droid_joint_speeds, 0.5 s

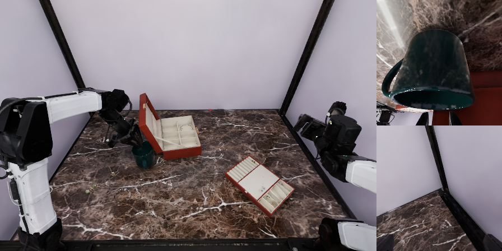R joints 0 59 26 23 15 18, 354 -463 223, 93 -31 -18, -35 -90 -25, 96. L joints -17 112 91 -60 28 -111, 364 205 110, -2 -50 -87, 100 2 -3, 23. Camera -166 5 652, 76 0 -65, -1 -100 0

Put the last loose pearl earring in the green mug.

[0.00, 0.00, 0.00, 0.00, 0.00, 0.00, 0.00, 0.05, -0.27, -0.38, 0.06, -0.42, 0.11, 0.72]
